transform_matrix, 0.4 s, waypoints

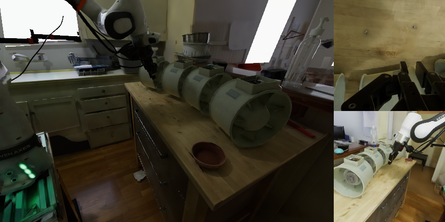R 573 8 153, 36 8 -93, 11 99 12, 20. Camera 141 -597 321, 60 66 -45, 75 -66 3
matrix: -0.927 0.109 0.358 0.573 0.146 0.986 0.078 0.008 -0.345 0.125 -0.930 0.153; gripper: 0.020

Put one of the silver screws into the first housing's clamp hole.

matrix: -0.765 -0.361 0.534 0.575 -0.208 0.922 0.326 0.037 -0.610 0.138 -0.780 0.109
